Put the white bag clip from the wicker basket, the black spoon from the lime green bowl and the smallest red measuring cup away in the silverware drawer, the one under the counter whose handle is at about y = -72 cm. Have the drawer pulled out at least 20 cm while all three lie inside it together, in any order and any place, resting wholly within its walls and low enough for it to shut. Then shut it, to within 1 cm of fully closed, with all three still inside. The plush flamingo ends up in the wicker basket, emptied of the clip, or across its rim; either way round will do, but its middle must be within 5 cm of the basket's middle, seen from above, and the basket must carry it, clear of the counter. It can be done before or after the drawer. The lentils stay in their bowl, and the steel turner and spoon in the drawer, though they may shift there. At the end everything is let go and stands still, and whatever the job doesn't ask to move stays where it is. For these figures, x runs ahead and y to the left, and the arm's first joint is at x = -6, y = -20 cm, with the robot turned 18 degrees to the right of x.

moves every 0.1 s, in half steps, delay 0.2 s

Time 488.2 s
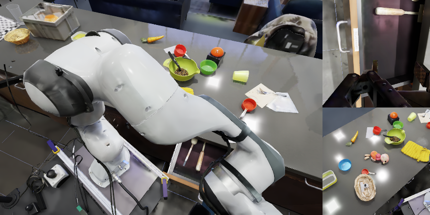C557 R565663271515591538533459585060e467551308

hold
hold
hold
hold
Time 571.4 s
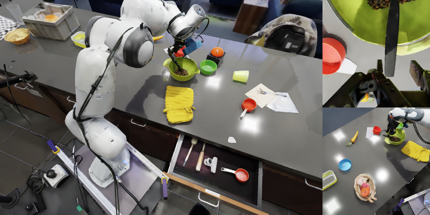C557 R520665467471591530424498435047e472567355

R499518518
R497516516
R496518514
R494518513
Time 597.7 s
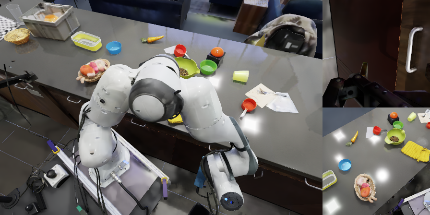C557 R576714302520582554530443576088e500572317

R508500501
R504500501
hold
hold
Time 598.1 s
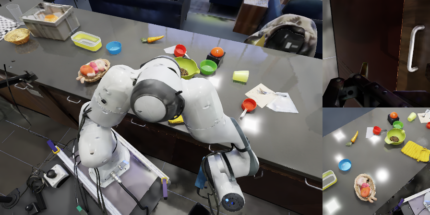C557 R577714302520582554529443577088e501573317

hold
hold
hold
hold
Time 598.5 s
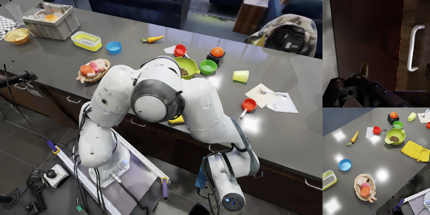C557 R577714302520582554529443577088e501573317

hold
hold
hold
hold
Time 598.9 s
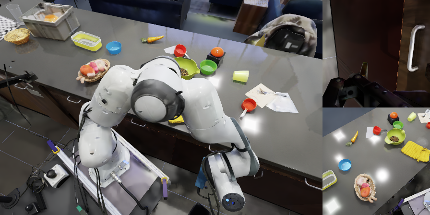C557 R577714302520582554530443577088e501573317

hold
hold
hold
hold
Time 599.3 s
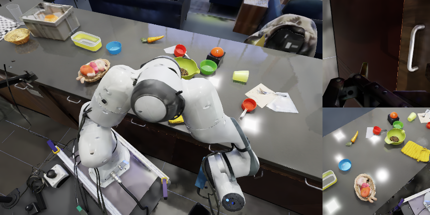C557 R577714302520582554529443577088e501573317

done
